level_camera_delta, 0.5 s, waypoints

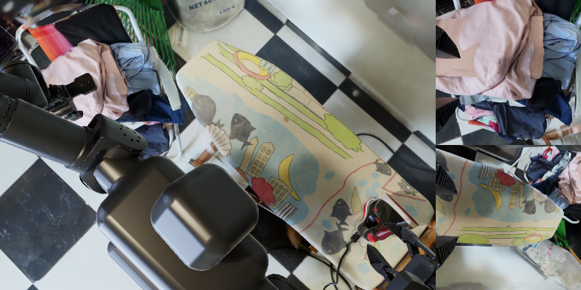R 342 878 -50, -29 76 58, 52 -39 76, 52. L -455 1259 341, -2 98 19, 45 18 -88, 51. Camera 1221, 0 99 17, 100 0 0

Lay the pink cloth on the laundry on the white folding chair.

done
